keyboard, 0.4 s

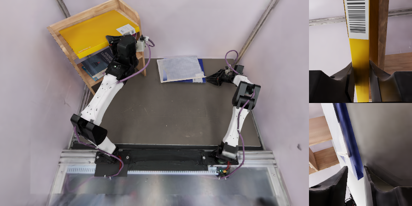R 380 919 705, -72 43 55, 33 90 -27, 24. L -213 474 595, -42 7 90, 0 100 -8, 19. Camera 938, -2 88 48, 100 2 0

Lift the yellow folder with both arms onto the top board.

R> a9 f1 w7 l1 x8 L> a1 f13 w3 i1 j1 x19
